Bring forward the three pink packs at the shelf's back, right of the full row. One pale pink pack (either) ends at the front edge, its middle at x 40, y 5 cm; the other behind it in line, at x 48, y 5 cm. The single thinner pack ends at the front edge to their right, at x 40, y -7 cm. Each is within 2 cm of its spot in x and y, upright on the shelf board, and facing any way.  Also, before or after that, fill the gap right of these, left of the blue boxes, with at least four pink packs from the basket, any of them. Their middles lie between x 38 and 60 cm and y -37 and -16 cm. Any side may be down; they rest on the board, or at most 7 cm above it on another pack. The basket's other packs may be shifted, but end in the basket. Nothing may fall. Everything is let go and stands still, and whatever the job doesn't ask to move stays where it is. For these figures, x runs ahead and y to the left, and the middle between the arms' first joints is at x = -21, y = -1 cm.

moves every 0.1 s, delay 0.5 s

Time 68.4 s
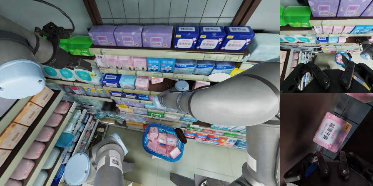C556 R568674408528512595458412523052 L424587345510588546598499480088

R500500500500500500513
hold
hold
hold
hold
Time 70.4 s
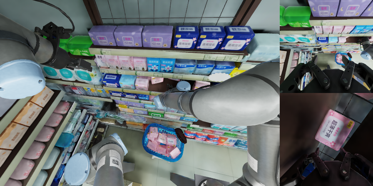C556 R571675407528512595458412524077 L424587345510588546598499480088

R503498500
R503498500
R502498500
R503498500
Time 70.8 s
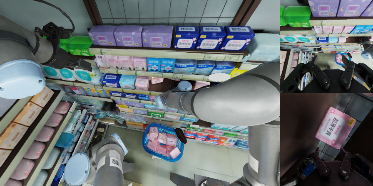C556 R572675407528512595458412524077 L424587345510588546598499480088

R503498499
R503499499
R502498500
R503498500
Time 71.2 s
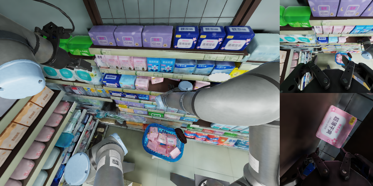C556 R573675407528512595458412524077 L424587345510588546598499480088

R502498500
R501499500
hold
hold
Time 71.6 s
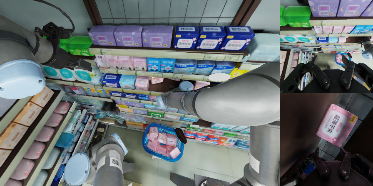C556 R574675406528512595458412523077 L424587345510588546598499480088

hold
R500499500500500500460
R500499500500500500460
R500499500500500500460
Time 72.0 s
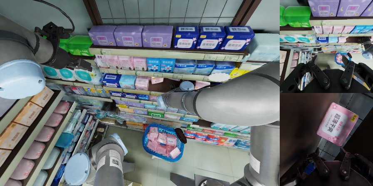C556 R575675406528512595458412523077 L424587345510588546598499480088

R500499500500500500460
R500499500500500500460
R500499500500500500464
R500500500500500500477
R500500500500500500492
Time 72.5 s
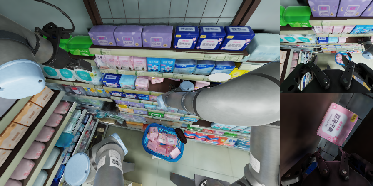C556 R575675406528512595458412523055 L424587345510588546598499480088

hold
hold
hold
hold
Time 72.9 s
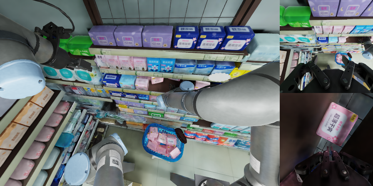C556 R575675406528512595458412523005 L424587345510588546598499480088

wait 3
R500500498505500506500
R499499495509501511500
R499499491513501515500
R498500490512501515500
R498501487509500512500
R497501486505500510500
R497501484503500507500
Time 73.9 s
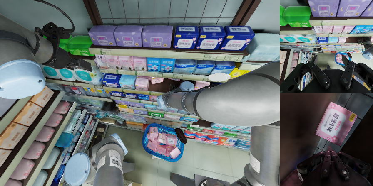C556 R574674406528510596461410520000 L424587345510588546598499480088

R496499484503499508500
R496499484503499507500
R498499490502499505500
R498499490501500504500
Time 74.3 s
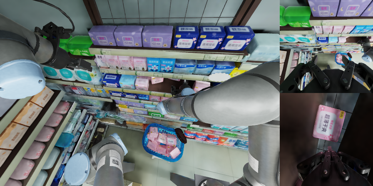C556 R574674402527501596478403508000 L424587345510588546598499480088

R498499488501500505500
R496499483502499506500
R496499484502499506500
R497500484502499506500
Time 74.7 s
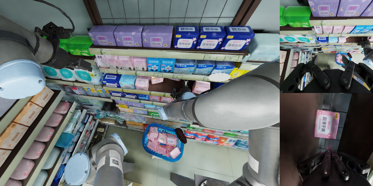C556 R573674397526501596486401505000 L424587345510588546598499480088

R497499484501499506500
R497500486501499505500
R497499486501499505500
R497500486502499505500
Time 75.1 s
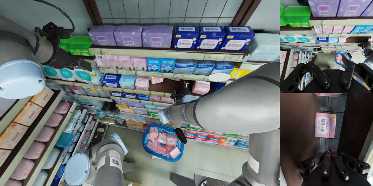C556 R572674392526500597492400503000 L424587345510588546598499480088

R497499484502499506500
R496499484502499506500
R496499484501499506500
R497500485501499506500
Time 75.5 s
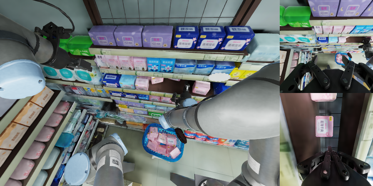C556 R570674386524501597499400501000 L424587345510588546598499480088

R498499487501499505500
R499499492501500503500
R498499493501500503500
R498500492501500503500
